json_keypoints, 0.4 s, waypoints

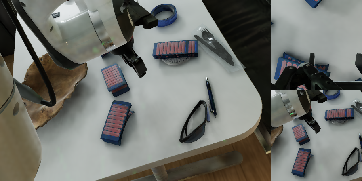R 505 54 76, 10 -5 -99, -71 -71 -3, 70. Camera -17 -219 717, 54 31 -78, 18 -95 -25
{"arm": {"points": [493.1, 60.4, 195.0, 537.2, 86.0, 77.4, 473.3, 22.1, 74.3]}}

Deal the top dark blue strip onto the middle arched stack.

{"arm": {"points": [592.7, 27.6, 187.0, 638.2, 35.6, 67.5, 550.7, 14.6, 66.6]}}
